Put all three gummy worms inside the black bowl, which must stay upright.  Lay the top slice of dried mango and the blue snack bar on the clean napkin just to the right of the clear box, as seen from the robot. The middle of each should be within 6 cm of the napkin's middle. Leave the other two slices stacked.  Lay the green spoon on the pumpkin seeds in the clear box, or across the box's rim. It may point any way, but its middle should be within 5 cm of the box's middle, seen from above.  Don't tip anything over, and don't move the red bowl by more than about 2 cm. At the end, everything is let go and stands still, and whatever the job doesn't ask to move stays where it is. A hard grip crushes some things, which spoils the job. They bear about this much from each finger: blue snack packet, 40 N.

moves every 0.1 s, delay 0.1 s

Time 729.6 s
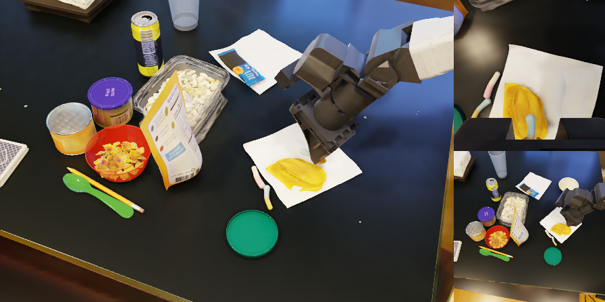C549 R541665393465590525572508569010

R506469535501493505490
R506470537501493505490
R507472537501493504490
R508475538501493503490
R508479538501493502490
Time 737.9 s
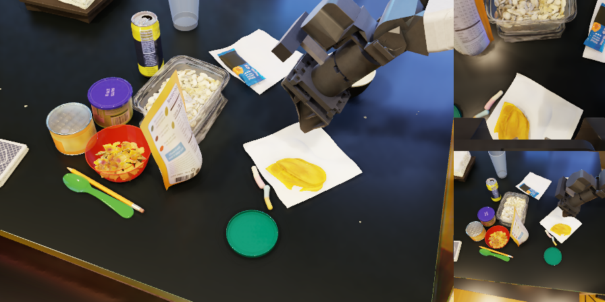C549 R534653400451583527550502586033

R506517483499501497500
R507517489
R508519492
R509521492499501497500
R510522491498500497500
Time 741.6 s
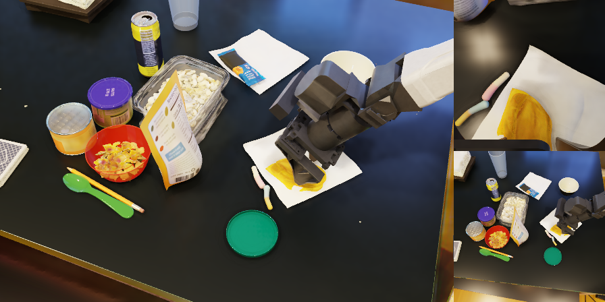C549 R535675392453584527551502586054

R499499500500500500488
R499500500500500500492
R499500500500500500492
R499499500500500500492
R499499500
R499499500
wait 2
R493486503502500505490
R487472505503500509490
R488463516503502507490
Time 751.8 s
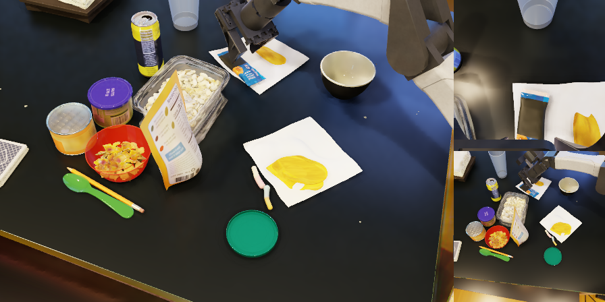C549 R509668469456580541576509565057

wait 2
R500503500
R500503500
R500503500
R500510500
R500516499
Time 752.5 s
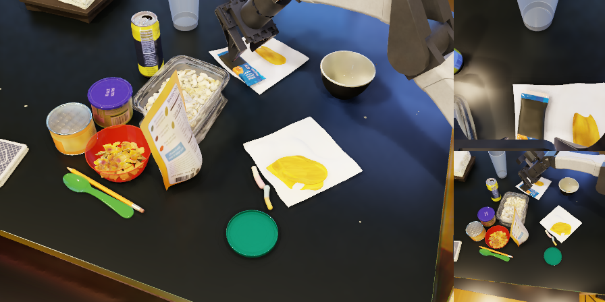C549 R509667469455579541576509565057

R500522498
R504527494498500497500
R504524495498500497500
R504521496498500498500
R503519497
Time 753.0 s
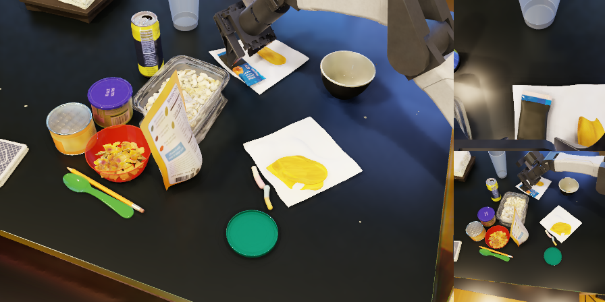C549 R508671470454578542575509565057

R504521496497500498500
R505521496497500498500
R504520496498500498500
R505520495497500497500
R505517495497500497500
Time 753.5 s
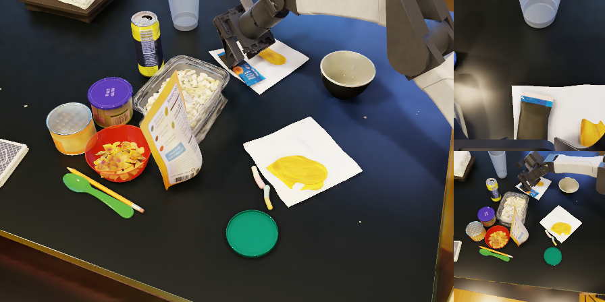C549 R507673470454578543575509565057

R504515496497500498500
R504515496497500498500
R504515496497500498500
R504515496497500498500
R504513497498500498500
R503511498
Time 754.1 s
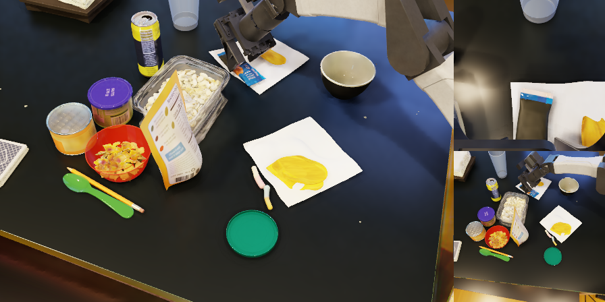C549 R508674469455579542575509565057

R501508499
R500505500
R500505500
R500505500
R501505500
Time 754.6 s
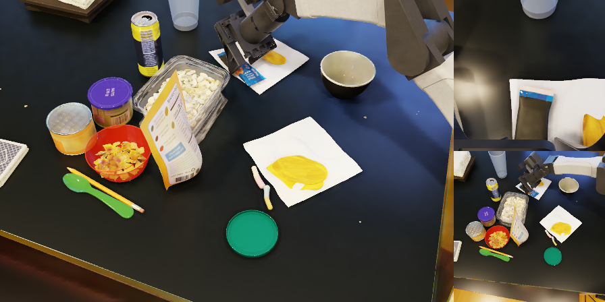C549 R508675469455579542575509565057

R501505499
R501505499
R501505499
R501504499
R501504499
R501504499
R501503499
R501503499
R501503499
R501503499
R501503500
R501503499
R500503499499500499474
R501503499499500499474
R500502499499500500487
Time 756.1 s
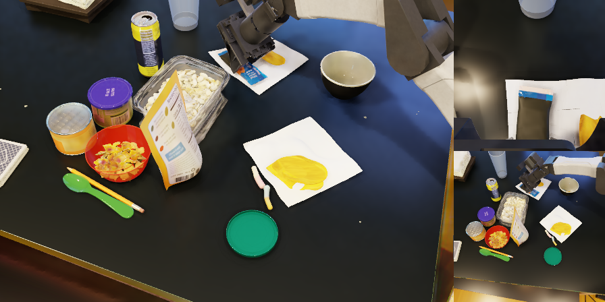C549 R509676469456579542576508565043

R499501499499500500491
R499501499499500500492
R499501499499499500492
R499501499
R499501499
R499501499
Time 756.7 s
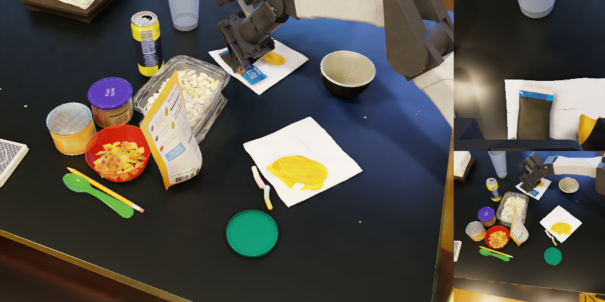C549 R509676469456579542576507564040

hold
R499501499
R499501499
R499501499
R499501499
R498499498
R497497497
R497497497
R497497498
R494478501502499504490
R491459504505499507490
R496461509505500507490
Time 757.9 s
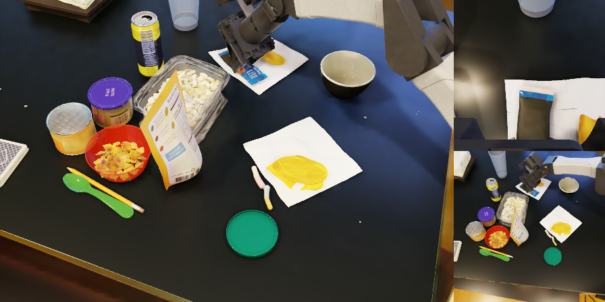C549 R509676469457580542576508564040

R501463514505502506490
R507468516503503504490
R510472515502503503490
R511476518502504502490
R511478520503504502490
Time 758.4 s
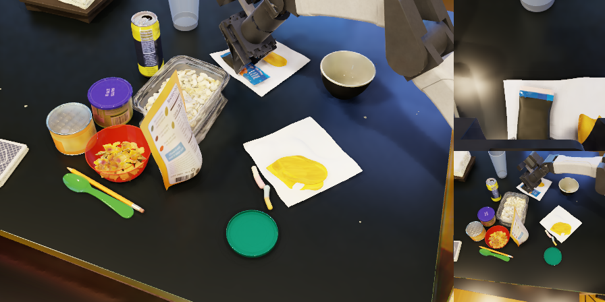C549 R510676468458582539576509564039

R507481520504504503490
R504484518505503503490
R503487516505503503490
R503490516505503503490
R504493516505503503490
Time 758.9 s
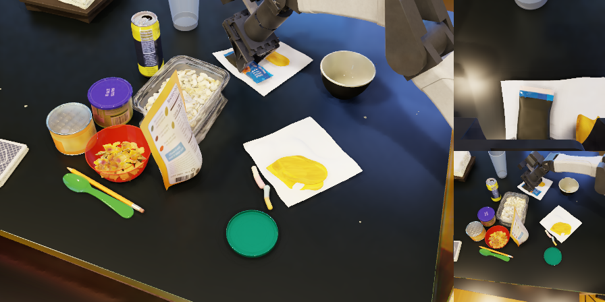C549 R512676469458582538577509564039

R505494514504503502490
R507494512504503501490
R507494511503503501490
R508494510503503501490
R508494510503503500490
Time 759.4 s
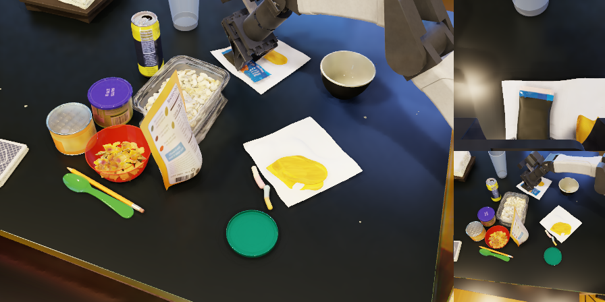C549 R511676471456581540576510564039

R509494509502503500490
R509494509502503500490
R509494509502503500490
R509494509502503500490
R509494509502503500490
R508494508502503500490
R508494508502503500490
R503495503502501500490
R500495499
R497496497502499500490
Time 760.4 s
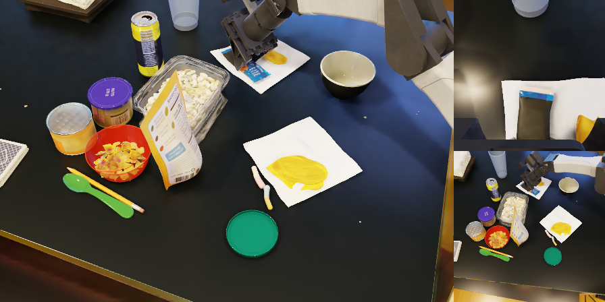C549 R510676471456580540576510564039

R495496495
R494496494
R493496493502498500490
R491497491
R489497489501497500490
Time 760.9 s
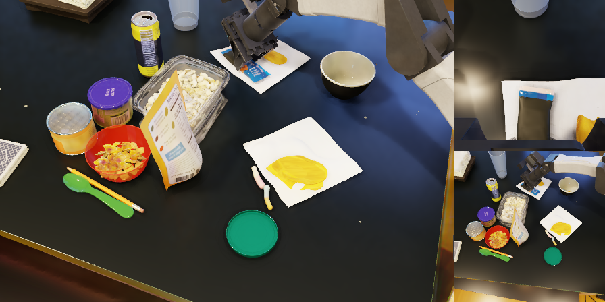C549 R510676471456580541577509564039

R489497489501497500490
R489497489501497500490
R489497489500497500490
R489497489500497501490
R489497490500497501490
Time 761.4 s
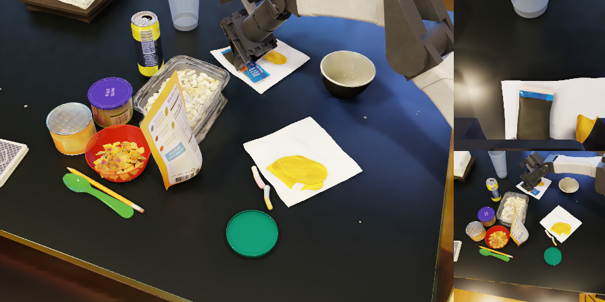C549 R510676471457580542577508563039

R489497490500497501490
R490496490500497501490
R492497493
R495497496
R498497498
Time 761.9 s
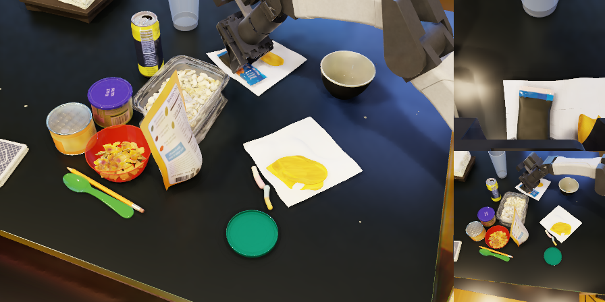C549 R508676468456580541576508565039

R499497500
R500497501
R500497501
R500497501
R501497501
R501497501
R501497501
R501497501
R501497501
R501497501
R501497501
R501498501
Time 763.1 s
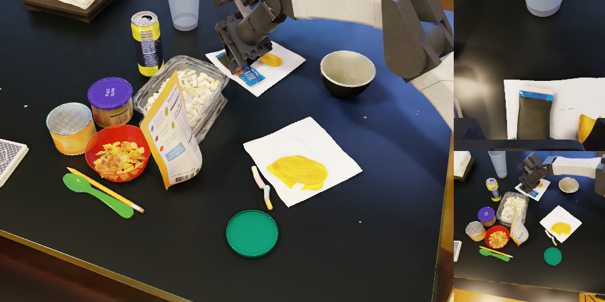C549 R507676468456580540575508566039

R501497502
R501498502
R501497502
R501498502
R499489503502500501490
R499481504503500502490
R499481504503500502490
R499482504503501502490
R499483505503501502490
R499483505504501502490
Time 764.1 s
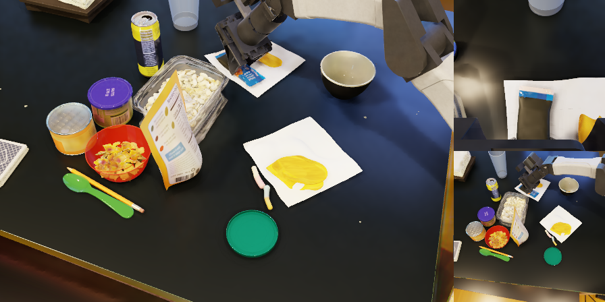C549 R507676467455580539574510566039

R500483506504501502490
R499483506504501502490
R501485510504502502490
R504489512503503501490
R505493512503503501490
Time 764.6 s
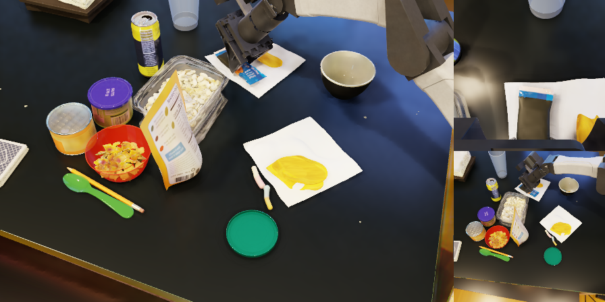C549 R507674467454579540574510566039

R506495512502503500490
R507497513502503500490
R509497515502503500490
R509498514502503500490
R507498512502503500490
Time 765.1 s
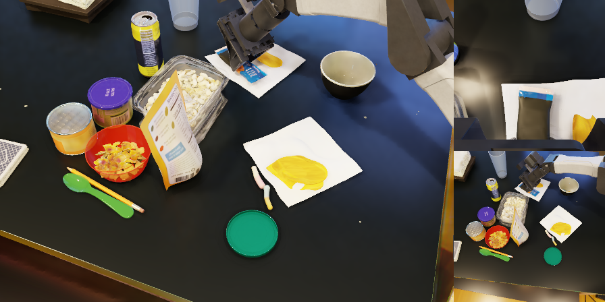C549 R508674468454579540575510566039

R505498510
R503498508
R503498508
R503498508
R503498508
R502498507
R501498505
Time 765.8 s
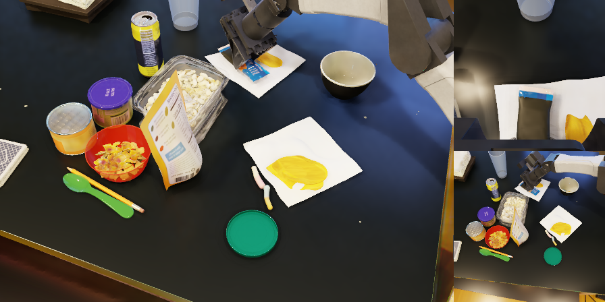C549 R510673469455579541576509564039

R499498503
R498498502
R498498501
R498499501
hold
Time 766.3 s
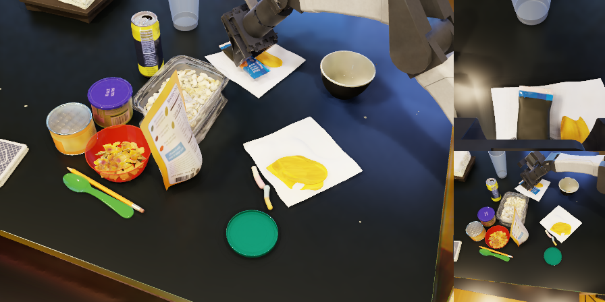C549 R510673471455579543577509564039

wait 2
R500502499
R500503499
R500502499
R500502499
R500502499
R500502499
R500502499
R500502499
R500502499
R500502499
R500505499
R500508499
R500510499
R502511497
R503512496498500498490
R504512496497500498490
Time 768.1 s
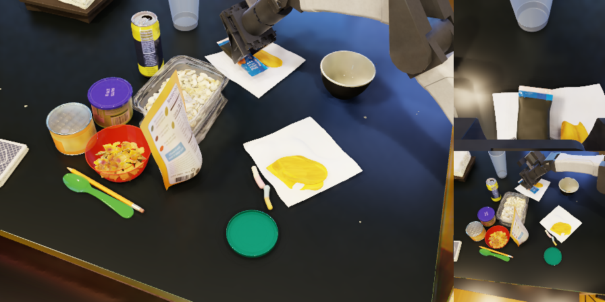C549 R509671472454577544576509564039

R503512495497500498490
R503512496497500498490
R503512496497500498490
R503512496498500498490
R503511496
R503511496
R503510497
R502507498
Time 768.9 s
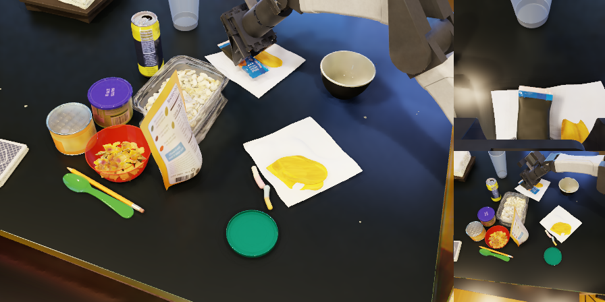C549 R510673471455578543576509564039

R501504499
hold
hold
R499498501
R499498500
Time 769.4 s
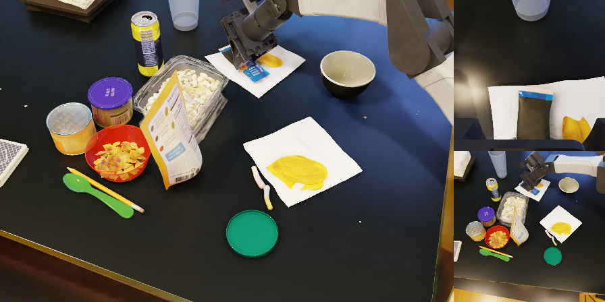C549 R510675471456579543577509564039

R499498500
R499498500
R500498500
R500498500
R500498500
R499498500
R499498501
R500497501
R500498501
R499498500500500500516
R499498500500500500516
R499498501500500500512
R500497501
R499497501
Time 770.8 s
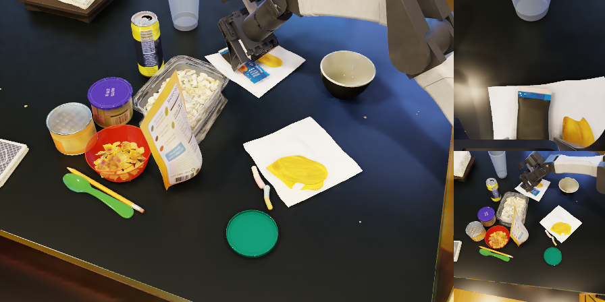C549 R510675471456579543577509564055

R499497502
R498497502
R496480504503500504500
R493463507506500506500
R496454496504502504500
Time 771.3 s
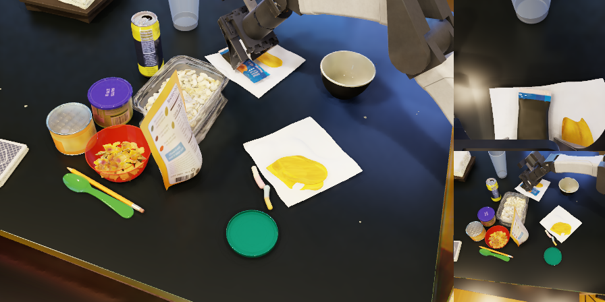C549 R510674471455579543577509564055

R499445485503504503500
R504445475502506502500
R502448467503506503500
R504463456501506501500
R507479452498506499500
